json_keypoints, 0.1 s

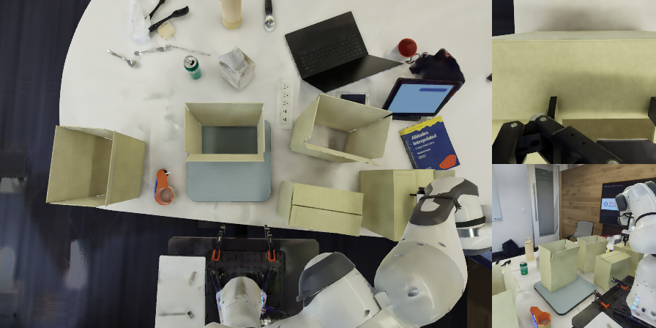R 340 -604 261, -1 3 -100, 100 -1 -1, 88. Camera 451 8 1107, 4 -2 -100, 1 -100 2
{"arm": {"points": [340.7, -607.3, 380.7, 286.2, -603.1, 261.1, 393.8, -604.6, 260.4]}}

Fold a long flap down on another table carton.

{"arm": {"points": [348.8, -640.3, 425.7, 294.4, -652.7, 306.6, 402.0, -652.3, 306.0]}}
